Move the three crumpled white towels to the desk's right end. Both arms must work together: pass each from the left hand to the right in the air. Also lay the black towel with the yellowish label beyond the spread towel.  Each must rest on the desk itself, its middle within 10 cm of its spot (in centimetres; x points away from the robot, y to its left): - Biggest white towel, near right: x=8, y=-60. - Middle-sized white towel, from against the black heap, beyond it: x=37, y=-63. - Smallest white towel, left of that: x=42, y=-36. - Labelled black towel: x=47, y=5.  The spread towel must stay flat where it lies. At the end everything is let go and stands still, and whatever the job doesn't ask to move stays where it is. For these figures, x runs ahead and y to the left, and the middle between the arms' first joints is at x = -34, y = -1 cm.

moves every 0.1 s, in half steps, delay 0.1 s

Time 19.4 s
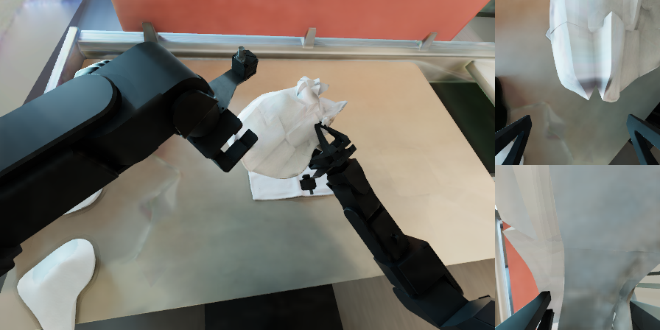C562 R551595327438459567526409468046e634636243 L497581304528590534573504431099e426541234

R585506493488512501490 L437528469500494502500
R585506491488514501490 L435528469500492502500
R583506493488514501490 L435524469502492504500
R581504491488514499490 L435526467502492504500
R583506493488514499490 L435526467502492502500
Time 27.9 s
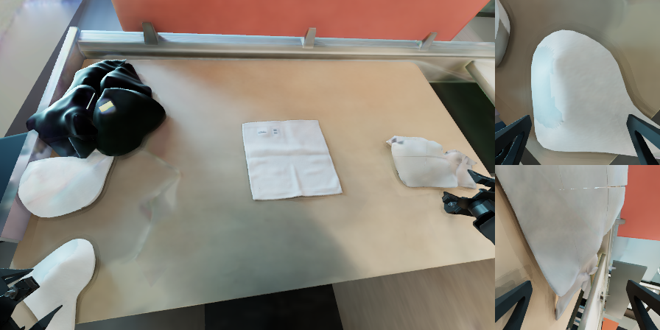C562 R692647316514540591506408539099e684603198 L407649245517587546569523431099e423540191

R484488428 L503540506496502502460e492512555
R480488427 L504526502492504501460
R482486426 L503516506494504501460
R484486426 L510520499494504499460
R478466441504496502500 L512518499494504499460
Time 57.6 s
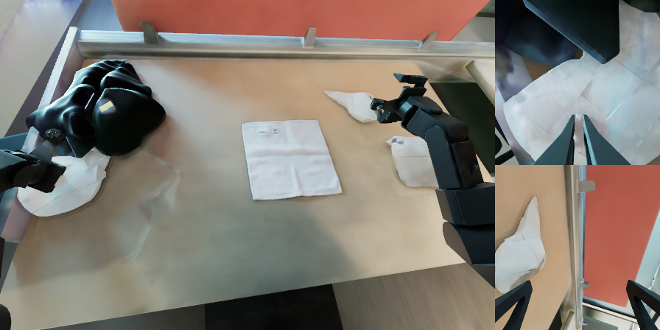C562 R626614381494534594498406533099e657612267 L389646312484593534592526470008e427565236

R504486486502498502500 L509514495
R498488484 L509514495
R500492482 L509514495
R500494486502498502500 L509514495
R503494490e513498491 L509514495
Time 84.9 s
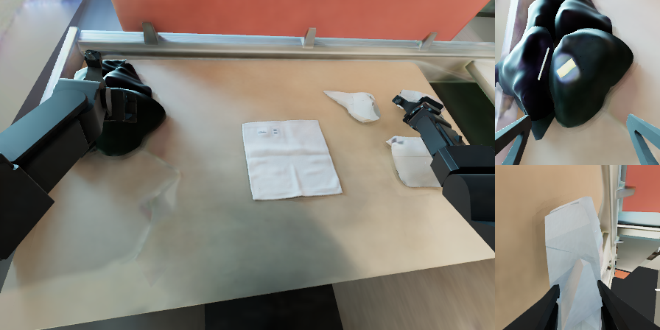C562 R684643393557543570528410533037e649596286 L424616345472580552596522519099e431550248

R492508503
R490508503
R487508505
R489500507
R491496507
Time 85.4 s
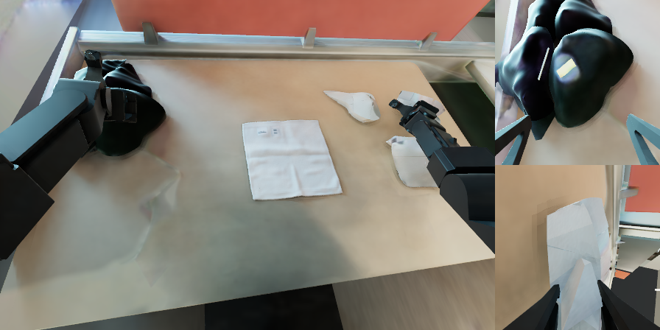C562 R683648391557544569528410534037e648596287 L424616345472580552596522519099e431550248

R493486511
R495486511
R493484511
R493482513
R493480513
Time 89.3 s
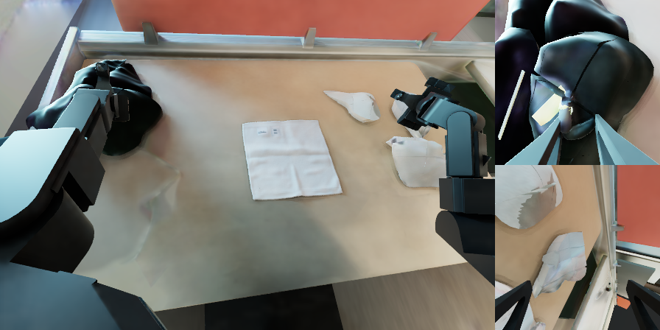C562 R653619376536552577523415547099e654613269 L416635360473580554596520520033e444563266

R502494478502496496500 L501512494
R502492478504496496500 L501510494
R503496474504496496500 L501510494
R505504476502496496500 L501510494
R506502481 L501510494
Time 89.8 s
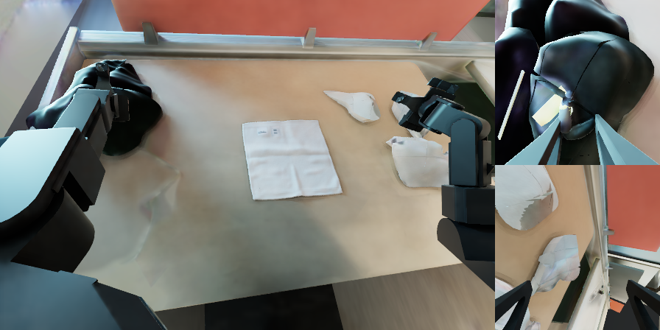C562 R650616373533549581520413544099e655615266 L416635360473580554596520520033e444563266

R508500481502498496500 L501510494
R504500480502496496500e521502478 L501510494
R506506479500496496500 L501510494
R510508483 L501510494
R507510487 L501510494
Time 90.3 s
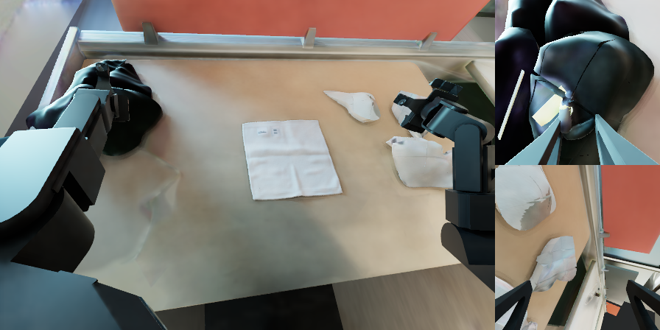C562 R650613371532546583517411542099e657615263 L416635360473580554596520520033e444563266

R507514489 L501510494
R509514489 L501510494
R509516489 L501510494
R509516489 L501510494
R509512493 L501510494
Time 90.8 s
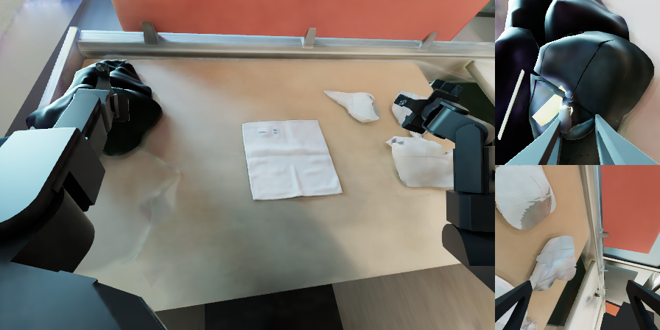C562 R650614370532546583517411543099e658615263 L416635360473580554596520520033e444563266

R502504496 L501510494
L501510494
L501510494
L501510494
L501510494
L501510494
L501510494
L501510494
L501510494498500500514
L501510494498500500510
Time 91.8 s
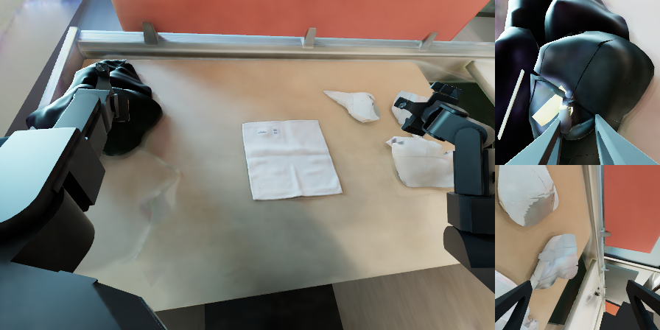C562 R650615370532546583517411543099e658615262 L416635360473580554596520520033e444563266

L501510494498500500509
L501508494
L500506496
L500506496
L499488488
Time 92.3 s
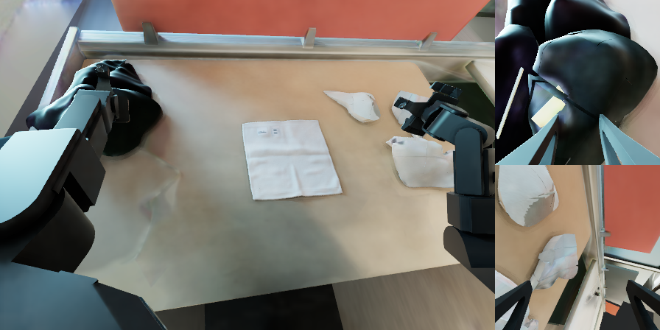C562 R650615370532546583517411543099e658615262 L416636360472580553596520520041e443563265

L498468478
L499452474
L490434479
L490436497508502501500
L493442513510502501500
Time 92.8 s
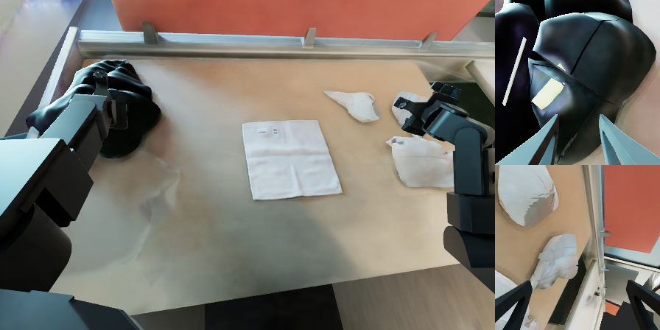C562 R650615370532546583517411543099e658615262 L417635352473583549596520519041e439562260

L494452517508500503500
L492456517508500503500
L496454520510502501500
L496454520510500501500
L495464513508500501500
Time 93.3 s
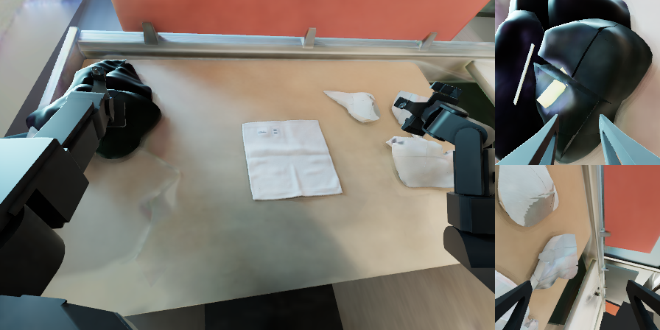C562 R650615370532546583517411543099e658615262 L417631354473582551596520519041e438560259

L492484503
L490492497
L494494499
L498494502
L502496504
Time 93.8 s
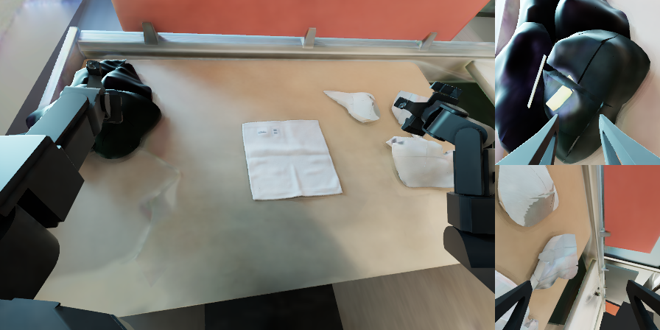C562 R650615370532546583517411543099e658615262 L416629354472581552596521519041e438559258

L502496502
hold
hold
hold
hold
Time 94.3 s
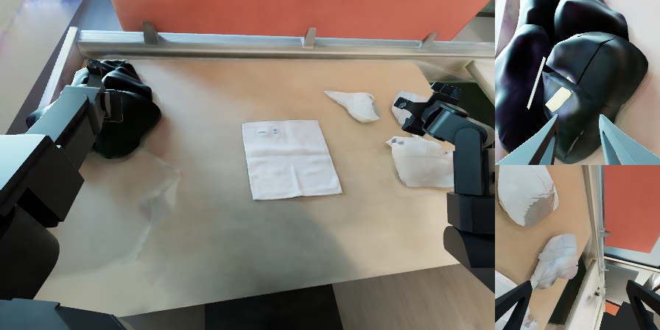C562 R650615370532546583517411543099e658615262 L416629354473581552596520519041e438559259

L489514505500494500491
L481526508498488500491
L477536506496486500495
L495538511498490498500
L504544504
L504546496
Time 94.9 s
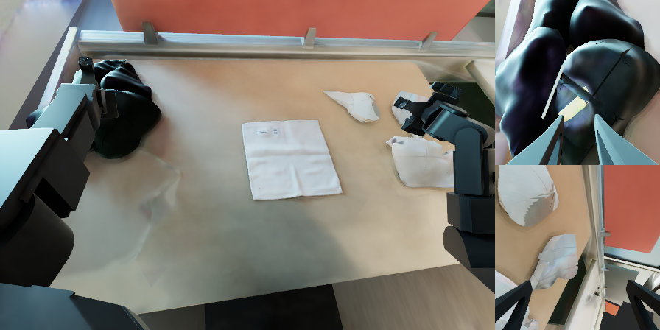C562 R650615370532546583517411543099e658615262 L411630357468579552594521527032e441560262

L506542497
L510538499
L514538502
L512540499
L512538499
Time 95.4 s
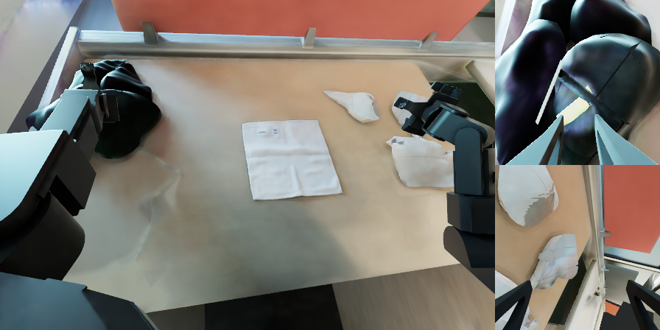C562 R650615370532546583517411543099e658615262 L410634357468579551594521527032e442562264

L512532497494500497468
L515532496494500497468
L513530493494500499483
L513530493494500499492
L513530493494502499492
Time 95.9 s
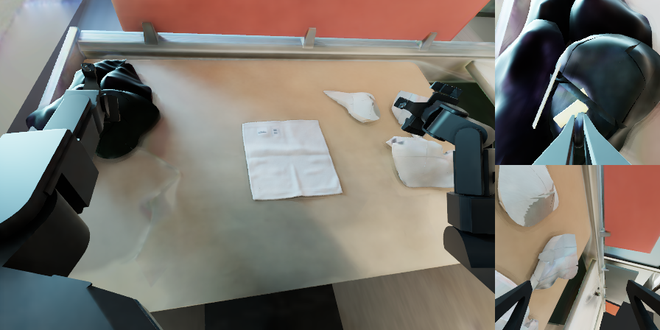C562 R650615370532546583517411543099e658615262 L410635357468579551594521527009e443563265

L511526495496502498492
L509524493
L509522493
L509522493
L509522493
L509520493
L509520493
L509520493
L509520493
L509520493
L507520493
L509520493
L509520493
L509520493
L509520493
R492500495502498500500 L521508490
R485500488502494500500 L531496489
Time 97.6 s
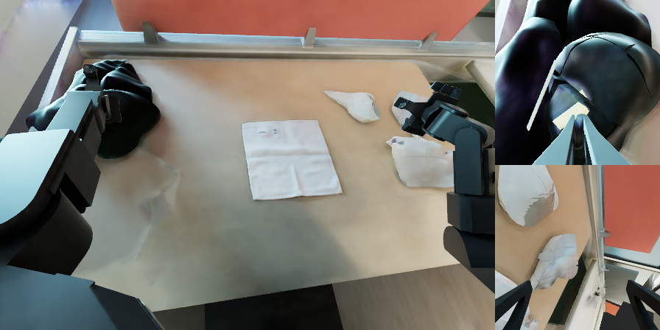C562 R650614369532546583517411543099e658616261 L410635357467579551593521529009e443563264

R480502482502492500500 L550476487496504500492
R478500479504492498500 L552456488
R472500477506490499500 L553432498504508498492
R469502474506488499500 L547416507508510499492
R467502474506488499500 L535400514510508499492
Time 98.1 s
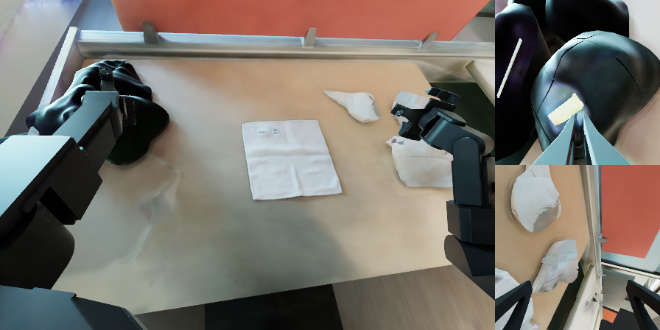C562 R644615364525543587513410541099e659618256 L424631354470582548595519526009e439560260

R467500474506488499500 L525398515510506499492
R467498472506488499500 L524400517512506501492
R467498472506488499500 L526402519514506502492e486474480
R467500472506488499500 L536408524514506500492e491482487
R465500472506488497500 L541416529515506496492
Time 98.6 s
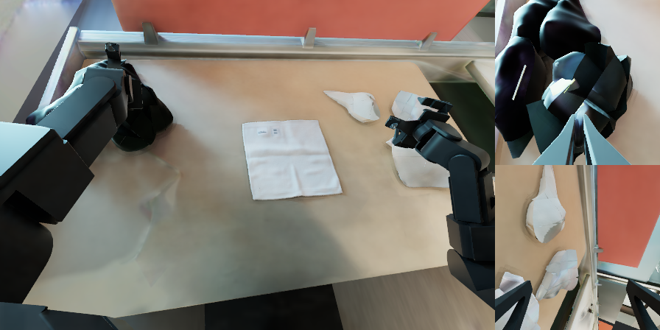C562 R636616358516538591509408537099e661620250 L433616357474581553596517522009e438555259

R467500470504488496500 L546428535514508498492
R467500470506488497500 L553428546518508498492
R469498472506488499500 L569436554516512498492
R467502470504488496500 L578442557516514498492
R467500472506488497500 L573444554516510498492
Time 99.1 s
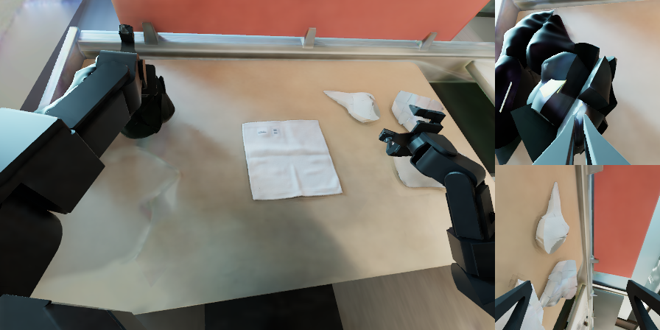C562 R628617351507534594505406534099e663622244 L446610364479578559598514516009e440555262

R467500472508488497500 L565446551517508496492
R469502470506488497500 L563448551517510496492
R469502470504488496500 L561448549516508498492
R469500472506488497500 L559454547514506498492e525508527
R467500472506488499500 L561454547514508498492e527510527
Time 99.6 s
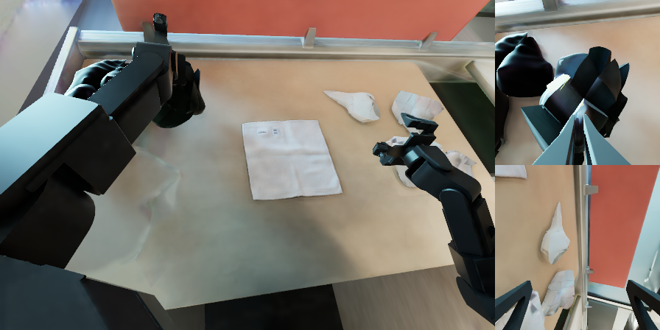C562 R620617344497529596500404529099e664622238 L462605373486573566599511510009e447556269

R467504470504488498500 L564464543515506494492
R467502470506488497500 L561486535510506497492
R482498482504494496500 L561490533510506497492
R493500493 L563480535512506497492
R500496502 L563480533512506497492
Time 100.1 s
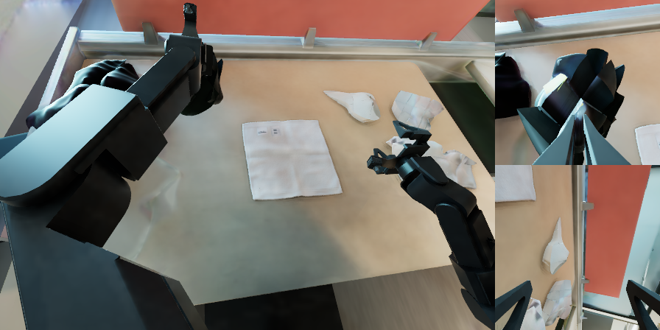C562 R614618339490526596498403526099e665623235 L480603381494568573600506503009e455559276

L563482533512506497492
R500496502 L561486531510506497492
L561486533510506497492
R500496502 L561484533512506497492e538518522
L561482533512506497492e540518522
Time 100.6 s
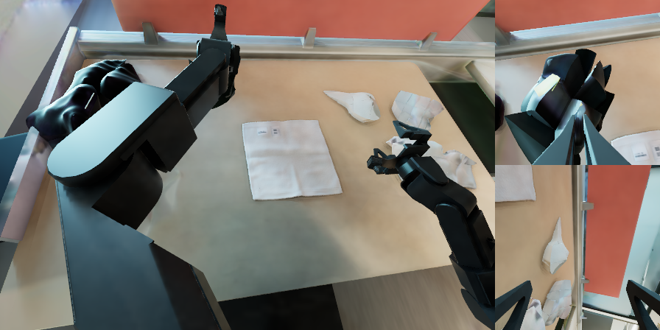C562 R614618339490526596497403526099e665623235 L496604388500563578600504497009e464563282

R500496502 L565488531509506495492
L563486533510506497492
L561482535512506497492
L557488532510506497492
L555498530512506497492
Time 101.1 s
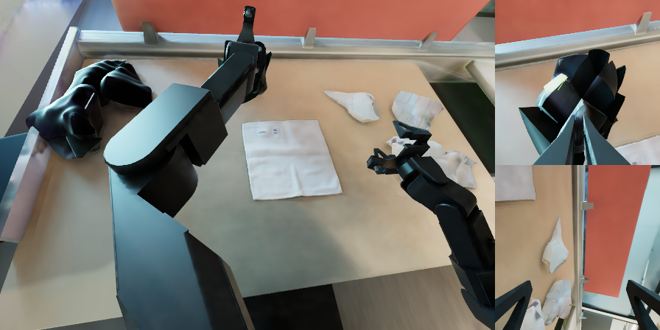C562 R614618339490526596497403526099e665623235 L515605394508558581599500489009e475567288

L553506528512506497492
L546524523508502497492
L538534520506500499492e549528511
L523544513
L511552507
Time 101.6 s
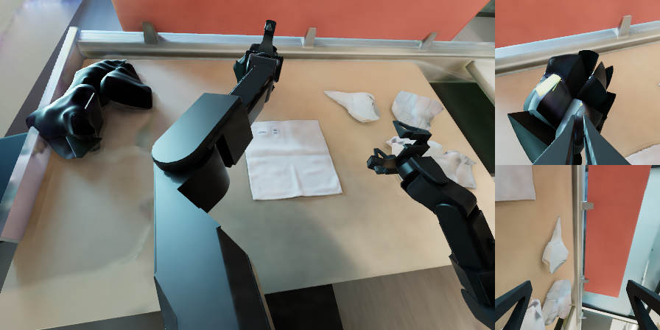C562 R614618339490526596497403526099e665623235 L528615398514553584599499485009e486573291

L497550506
L493538505
L493530505
L493516505
L492518501
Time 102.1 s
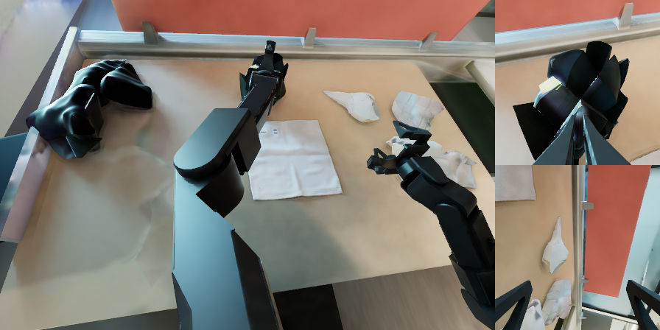C562 R614618339490526596497403526099e665623235 L530625398513552585599499485009e492578291

L492524499
L494526499
L496514502
L497500506
L499498508
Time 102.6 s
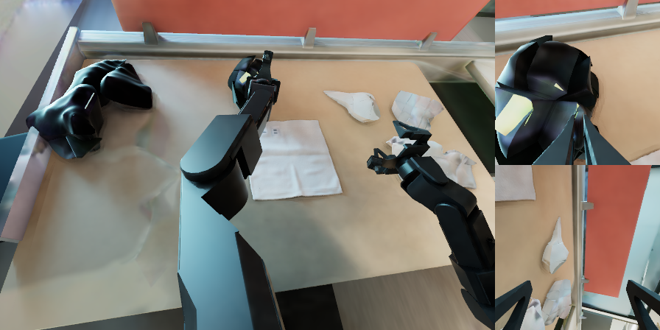C562 R614618339490526596497403526099e665623235 L529632397513553584599498486009e494580290

L497504506
L498508504
L496506502
L494502501
L494500501
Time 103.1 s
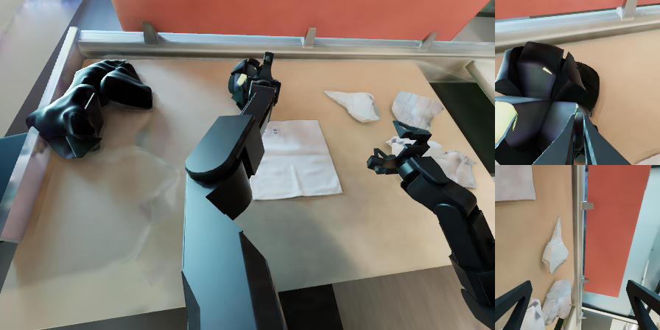C562 R614618339490526596497403526099e665623235 L530633398513552584599498486009e496581290

L494500501
L494498503
L494498503
L494498501
L496498502
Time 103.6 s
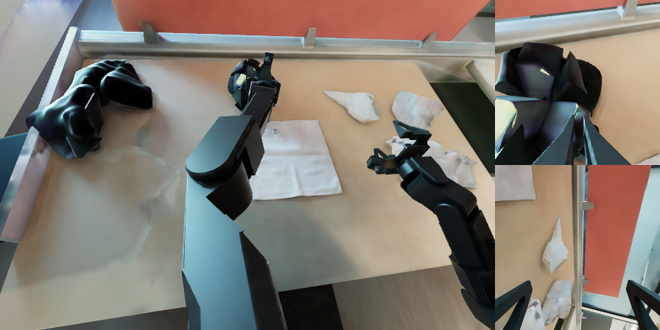C562 R614618339490526596497403526099e665623235 L530633398513552584599499486009e496581290

L496496502
L496496502
L498496502
L498496502
L496496502
L496496502
L498496502
L500496502
L500496502
L498496502500500500523
L498498502500500500523
L500498500500500500518
hold
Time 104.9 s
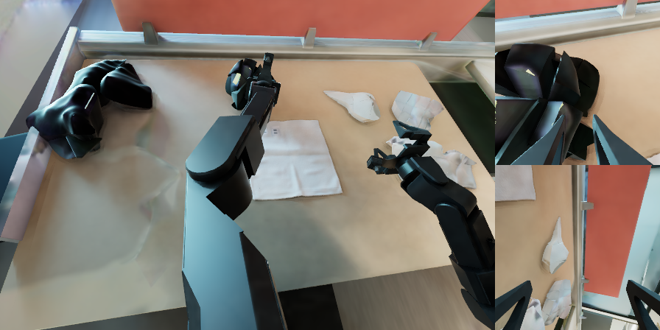C562 R614618339490526596497403526099e665623235 L530633397512553584599499486030e496581290

hold
L504498500
L504498500
L499486490
L498474480500502500500
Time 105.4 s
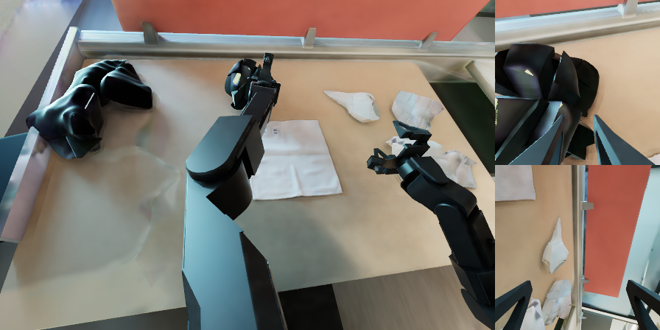C562 R614618339490526596497403526099e665623235 L529633397511553584599500488030e493581290

L500456466502508500500
L495452457500508500500
L494452449500510498500
L492452447502512498500
L480460445500512498540
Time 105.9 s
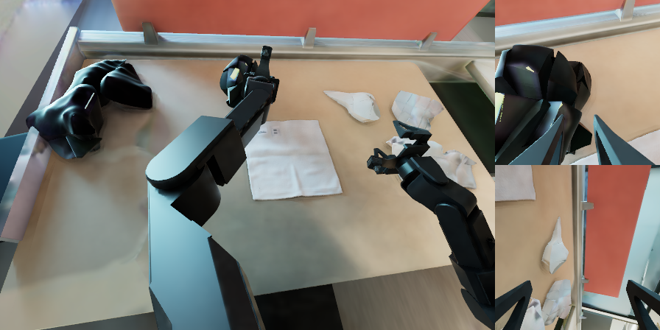C562 R614618339490526596497403526099e665623235 L525622388514554583599500483030e478579285

L465468448500508500540
L457472449500506500540
L459474449500508498537
L459474449500508498525e435504453
L455474449498506498510e437504451
